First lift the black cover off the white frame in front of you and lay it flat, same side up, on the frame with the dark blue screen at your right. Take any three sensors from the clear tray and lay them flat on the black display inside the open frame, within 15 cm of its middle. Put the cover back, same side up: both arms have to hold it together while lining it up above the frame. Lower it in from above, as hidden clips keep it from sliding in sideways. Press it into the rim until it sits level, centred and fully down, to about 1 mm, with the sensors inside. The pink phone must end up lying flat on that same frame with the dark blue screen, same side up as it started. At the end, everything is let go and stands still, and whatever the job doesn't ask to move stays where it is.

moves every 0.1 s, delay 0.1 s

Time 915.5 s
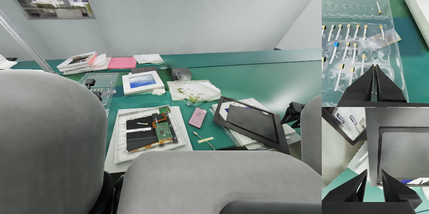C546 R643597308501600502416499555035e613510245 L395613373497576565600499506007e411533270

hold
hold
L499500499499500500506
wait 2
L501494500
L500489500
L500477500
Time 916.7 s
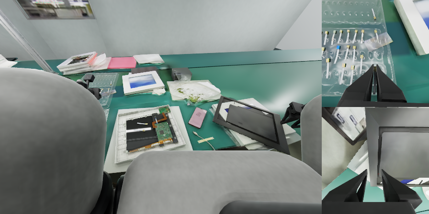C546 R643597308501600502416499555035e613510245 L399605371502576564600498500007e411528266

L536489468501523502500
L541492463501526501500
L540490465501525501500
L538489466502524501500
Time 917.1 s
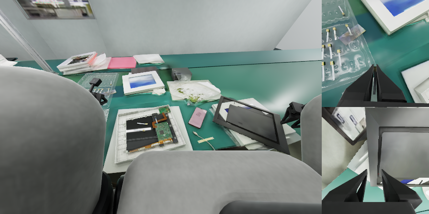C546 R643597308501600502416499555035e613510245 L416604357523577560594497467007e410520255

L541490466502525501500
L541492465501526501500
L541492466501525501500
L541492466502525501500
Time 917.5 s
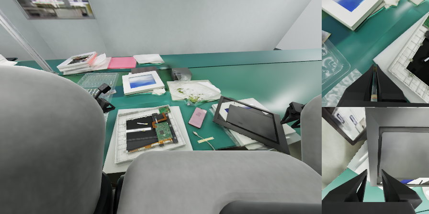C546 R643597308501600502416499555035e613510245 L433603342543577547576497435007e411514247

L542493465502526501500
L542493465501526501500
L542493465501525501500
L543493465502525500500
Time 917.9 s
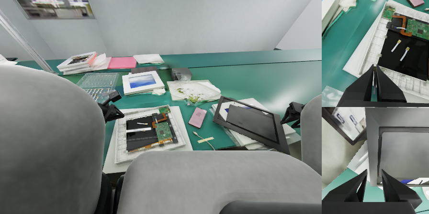C546 R643597308501600502416499555035e613510245 L451603326558577528546498411007e413512241

L542494465502525500500
L542494465501526501500
L543494466501526501500
L537499472502522500500
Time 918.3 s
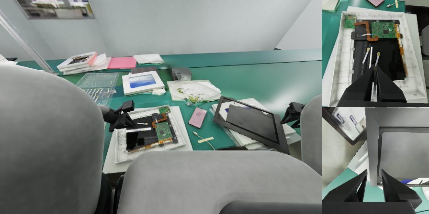C546 R643597308501600502416499555035e613510245 L468602311564577506512498401007e413511240

L531505476502518500500
L518514487501510500500
L509519496500504499500
L502518501
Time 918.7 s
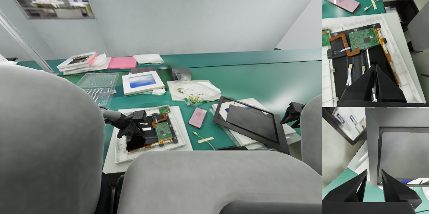C546 R643597308501600502416499555035e613510245 L479606302564577493491499400007e412513242

L499513503
L500504503
L499500503
L498498503502499500515
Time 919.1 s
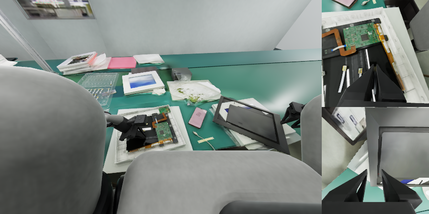C546 R643597308501600502416499555035e613510245 L479611302564576492490498400006e411516246

L498498503502499500515
L498498503501499501510
L498498502
R501503500 L499489502
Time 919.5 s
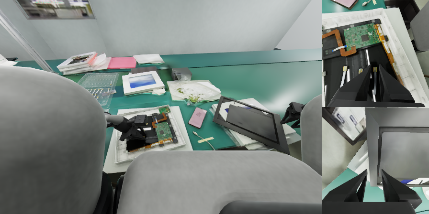C546 R643597308501600502416499555035e613510245 L479611302564576493490499400020e411516246

R501507499 L499480501
R502512499500500501500 L495470502501504502500
R502516498 L491465504502509504500
R502513499 L483467508505518509510
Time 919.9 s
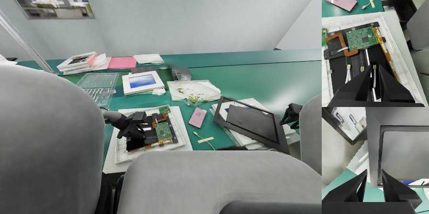C546 R643598308501600503416499555035e613511245 L478606302563577491488498401020e412514243

R502508499 L480471507506527512510
R502502500 L476476508507530514514
R502501500 L474479510507529514509
L477482506509529514509
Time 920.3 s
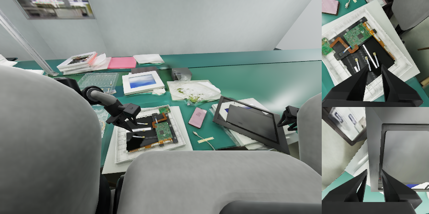C546 R644602308500600502416499555035e614512247 L468594305542588478452501412034e413510241

L478484505511529513505
L480488502513528512500
L481491503516527511500
L484493500517527510500
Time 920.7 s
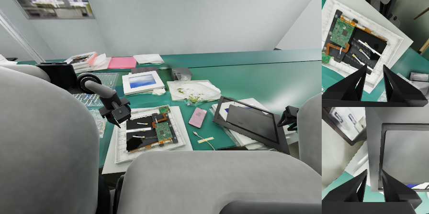C546 R644602308500600502416499555035e614512247 L460590306520596479424502435040e413510242

L486493499517528509500
L489496499514522507500
L492499499510515506500
L497502498505508503500
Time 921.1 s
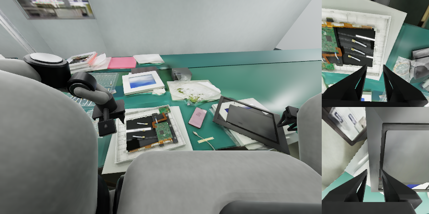C546 R644603308500600502416499555035e614513247 L453590307501600499404501470040e415507238

L501504498502503500500
L502503499
L502502499
L503500499
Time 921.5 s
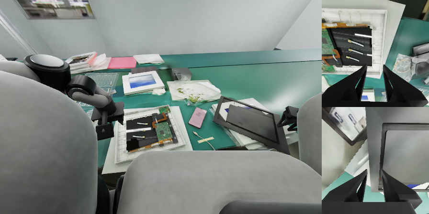C546 R644603308500600502417499555035e614513247 L452591307499600503403500475040e415507237

L503499499
L503499499
L503499499
L503499499
L502499499
hold
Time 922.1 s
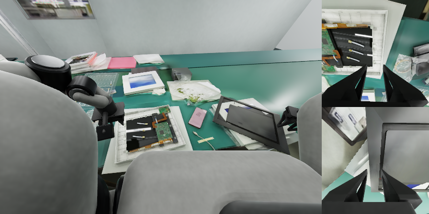C546 R644603308500600502417499555035e614513247 L452592306500600503403501476040e415507237

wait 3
R500501500499500501500
R499504499
R498507499
R498506501
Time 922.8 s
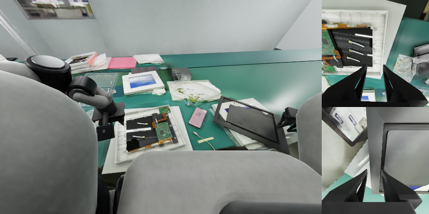C546 R644604308500600501417499555035e614513247 L452592306500600503403501476040e415507237

R498507501
R497506500
R498502500
hold
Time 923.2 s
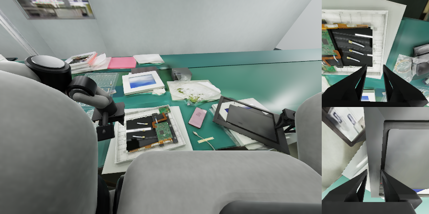C546 R644607308499600501417499555035e615514248 L452592306500600503403501476040e415507237

R499499501500500500474
R499499501500500500474
R499499501500500500485
R499499501500500500485
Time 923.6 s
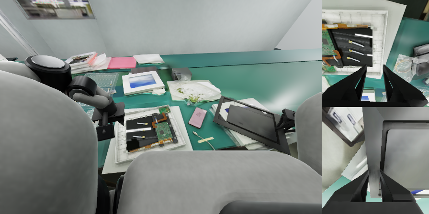C546 R644607308499600502417498555025e615515248 L452592306500600503403501476040e415507237

R498499501500500500485
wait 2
R500496500
R500493500
R500484500
R499476501
R490471501500498501490
R484467507502496500490
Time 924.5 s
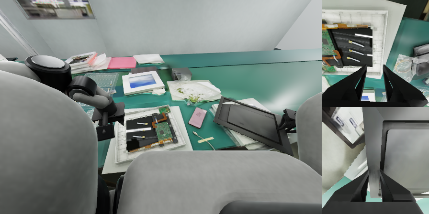C546 R643606306499600499417499556025e614514248 L452592306500600503403501476040e415507237

R461476510502492500490
R444486510502489500490
R433492510502487501490
R436495508501487500490
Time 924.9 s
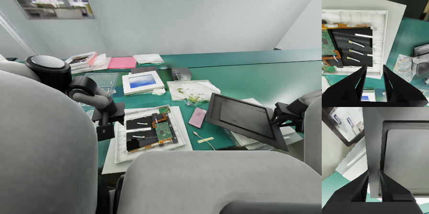C546 R626598310499600500411499545025e612509243 L452592306500600503403501476040e415507237

R437493510501488500490
R436493510502488500490
R434495510502487501490e502500508
R432496509501487501490e505506514
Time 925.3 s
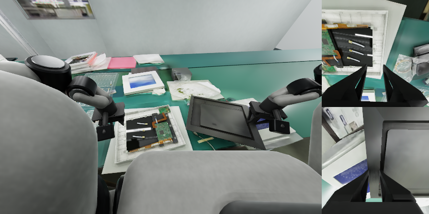C546 R604597312501600500405501532025e612508242 L452592306500600503403501476040e415507237

R436498507500488500490
R436499505499488500490
R430497508500487502490
R431496510501486502490
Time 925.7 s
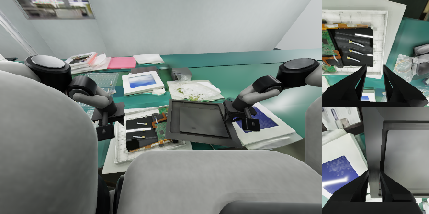C546 R575598316501600500401501513025e615516250 L452592306500600503403501476040e415507237

R431496509501486502490
R429496508501486502490
R430495507501486502490
R432496506500487502490
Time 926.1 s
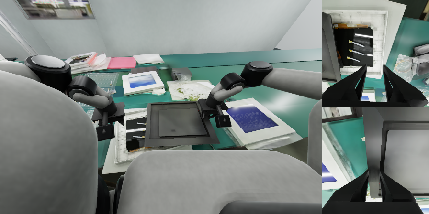C546 R549598320502600501400502495025e615532267 L452592306500600503403501476040e415507237

R441495508501489502490
R448494509501490502490
R460494507501492501490
R468494506501494500490e479495523
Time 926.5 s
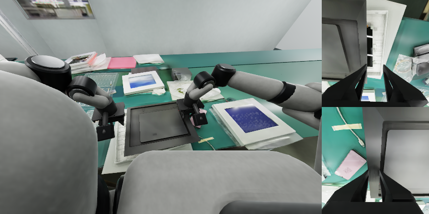C546 R527598322500600500402500480025e606545283 L452592306500600503403501476040e415507237

R479494504502496500490e485484515
R486493506503497501490
R493494506
R497497504e498492502
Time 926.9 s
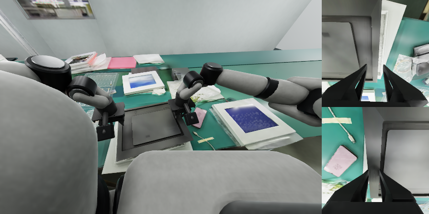C546 R520598322501600500403501475025e601544289 L452592306500600503403501476040e415507237

R500496502e499491500
R500495502
R499496502
R499496502
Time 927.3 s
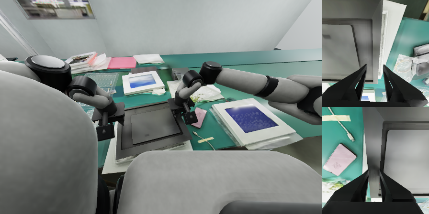C546 R519597323500600501403501475025e600543289 L452592306500600503403501476040e415507237

R500497501
R500498501
hold
hold
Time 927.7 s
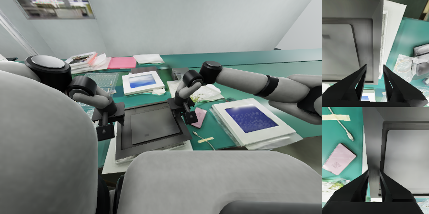C546 R519597323500600501403500475025e600543289 L452592306500600503403501476040e415507237

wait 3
L500502499
L499505497499499500500
L499509496
L499511498
L500510499
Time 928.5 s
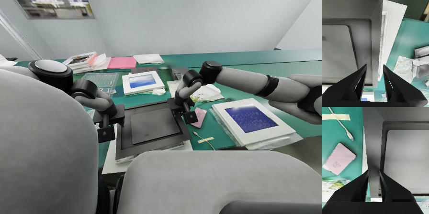C546 R519597323500600502403500475025e600543289 L452594305500600502403500475040e415507237

L501508499
L501503500
hold
L501499501500500500467
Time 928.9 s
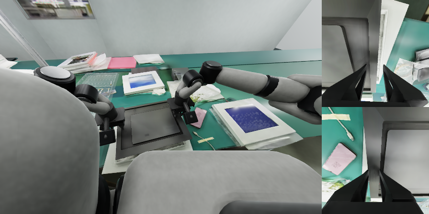C546 R519597323500600502403500475025e600543289 L451597305499600502403500474040e414508237

L501499500500500500467
L500499500500500501481
L498500500500499501489
L498500501500499501489
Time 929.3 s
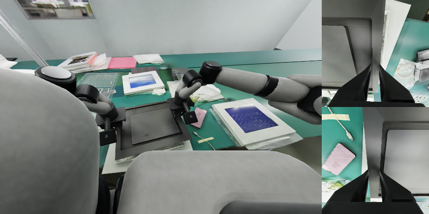C546 R519597323499600501403500474025e600543289 L452597305501600502403501474019e414508238

L498499501500500501489
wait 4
R497500499 L496501500
R495502499 L494503501
R491505500500502499490e493489505 L489506502
R488508500e490487507 L485509502500501499490
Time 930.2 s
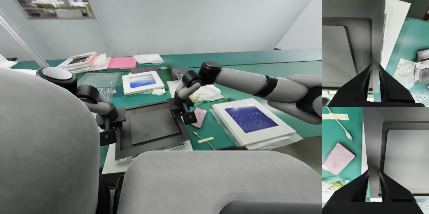C546 R518598322500600501403500475025e599543290 L451598305500600502403500475019e414508238

R492507502 L490510502
R496507502 L495509502
R498508500e497489501 L498509499
R500509501e497485500 L498510499
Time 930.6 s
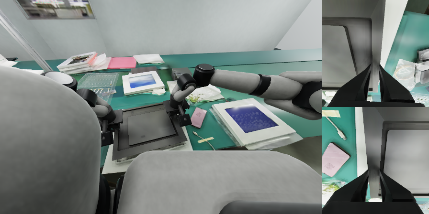C546 R515601322501600502403501476025e597540292 L448602306500600503403501476019e414509239

R501504502 L500506501
R501502502 L499502503
hold
Re499492500
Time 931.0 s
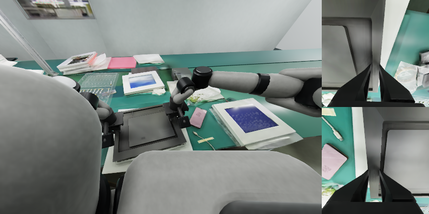C546 R515604322501600501403501476025e596538292 L448605306500600502403501476019e413510240

Re499492500
R500498501
hold
hold
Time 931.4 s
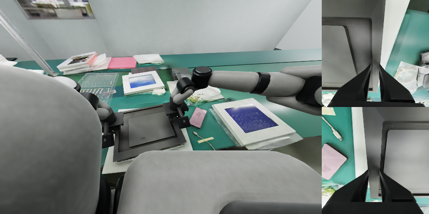C546 R515604323501600502403501476025e595537292 L448605306500600502403501476019e413510240

hold
R500500500 L500500500501500500490
R500501500501500501490 L500502499
R499504500 L500503499
R500506500e499494499 L502504499500500501490
R501506500e499493500 L502505498
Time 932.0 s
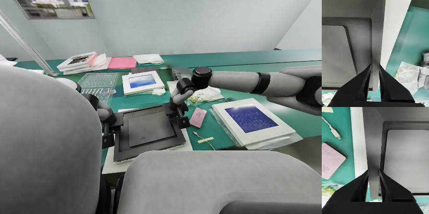C546 R514605323500600503403500476025e595536292 L447606306500600504403501476019e413510241

R501505500 L502504499
R500503501 L501503500
R501503501 L501502500
R501502501
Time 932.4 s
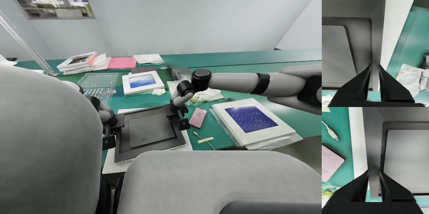C546 R515607323500600503403500476025e595536292 L448608306500600503403501476019e413511241

hold
hold
hold
hold
hold
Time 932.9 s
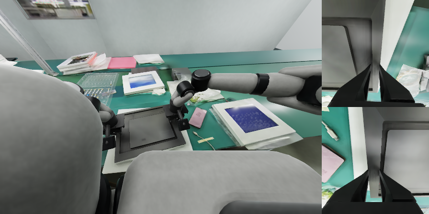C546 R515607323500600503403500476025e595536292 L448608306500600503403501476019e413511242

hold
R500499501501501500514 L500498500501500500514
R500499501501500500510 L501498500501500500513
R500498500500500500508 L501498500500500500510
R499498497 L504497499
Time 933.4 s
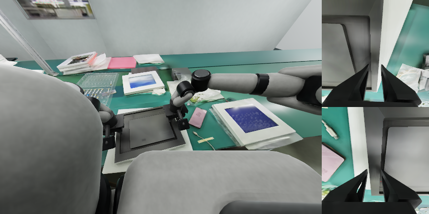C546 R515608324500600504403501477034e595536292 L447609306499600504403500475030e413511241

R499499498 L504498500
R499500498 L503500500
R500501498 L502501499
R500503498 L502502500
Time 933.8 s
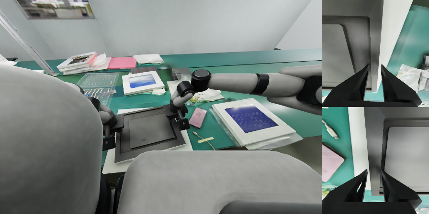C546 R515608324500600504403501476034e595536292 L447609306499600503403500475030e413511242

R499504499 L502503500
R499504499e498497500 L501504500
R500504500e499496500 L500504500
R500505498 L501506500
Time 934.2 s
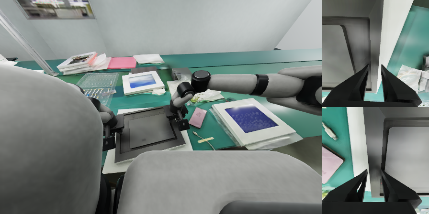C546 R515609323500600503403501477034e595536292 L447609305499600503403500475030e413511242

R500504499 L501505500
R500504499 L500505500
R500504499 L500505500
R500504499 L500505500
R500504499 L500505500
R500504499 L500505500
R500504499 L500505500
R500504499 L500505500
R500504499 L500505500
R500504499 L500505500
R500500499 L500502500
R500496499 L500498500
R501489499 L499490499
R502483499 L499482498
R510477502 L494472492
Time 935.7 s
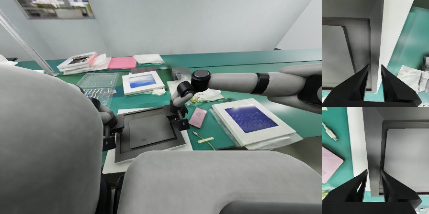C546 R515607323499600502403500477034e595534292 L447609305500600502403500475030e413511240

R519474504501501500500 L487463490
R525482507501510500511 L485461488
R526493507500516500511 L486463488
R527500507499519500516 L489469490
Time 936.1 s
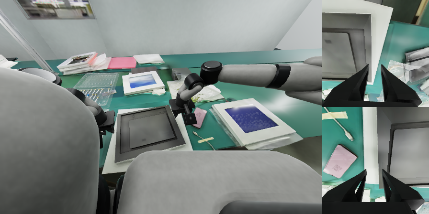C546 R523600325500600503401500485042e599528287 L442596300500600502403500475030e416506231

R526502507499519500511 L491474492e507499478
R527502506499519501515 L495482495e504502484
R527504505499519501510 L494486500
R527504505499519501515 L500491502
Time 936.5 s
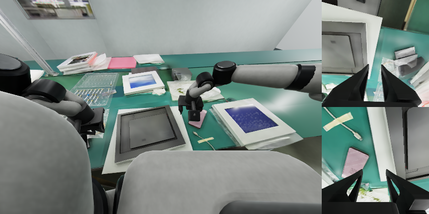C546 R534601329501600503401500512061e604526280 L438588296499600502403500474030e419505223

R527504505498519501511 L499496501
R526504504498519501515e511502485 L499496502
R526505505498519500510e510503487 L499497502
R521504503498515500511 L499497502
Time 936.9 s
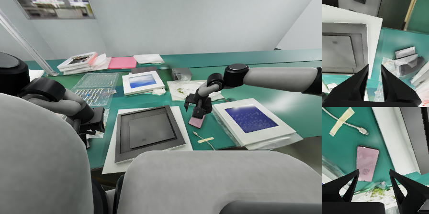C546 R545603332500600501408499539079e608524273 L439587296500600502403500475030e419504223

R517502503499512500507 L499497502
R511500503500508500506 L499497501
R508500501500506500500 L500498501
R503500500499503501500
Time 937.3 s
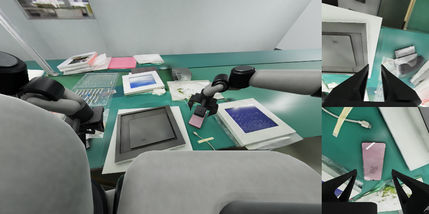C546 R551604333501600500414501552089e609524271 L438587296500600503403500475030e419504223

hold
hold
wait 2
R500504501
R501508502
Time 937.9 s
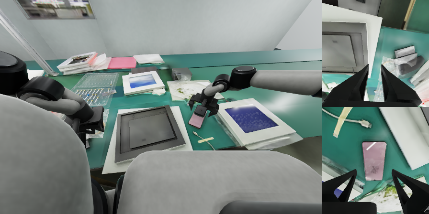C546 R552604333500600500415501553090e610524270 L438587296500600503403500475030e419504223

R503515503
R503519503
R501519501
R500516500
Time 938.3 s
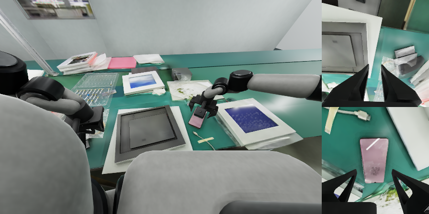C546 R553609335500600500416500554090e610527271 L438587296500600503403500475030e419504223

R500515498
R500513499
R500508499
R500503500
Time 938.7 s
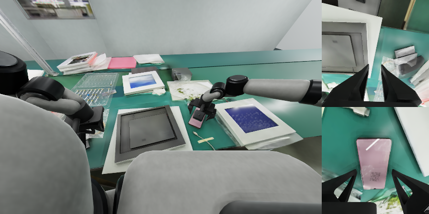C546 R553614335500600500416500554090e610529273 L438587296500600503403500475030e419504223

R500502500501500500460
R501502500501500500460
R501502499500500499475
R500502498500500499484
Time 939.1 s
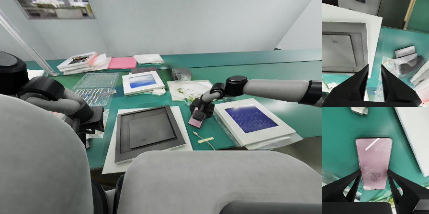C546 R553614335499600501416499554067e610529273 L438587296499600503403500475030e419504223

R501502498500501499484
R501501499500500500484
R502502498
R501502498
